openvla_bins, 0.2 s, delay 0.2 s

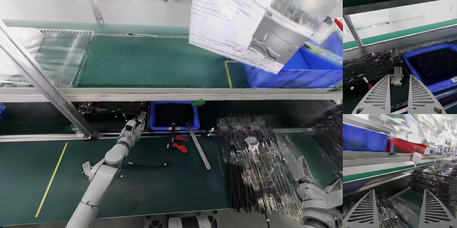R 609 228 544, 65 -49 58, 75 56 -36, 119. L -206 48 835, 8 -43 90, 96 28 5, 48. Camera 830, 6 -59 -81

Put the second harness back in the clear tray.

done
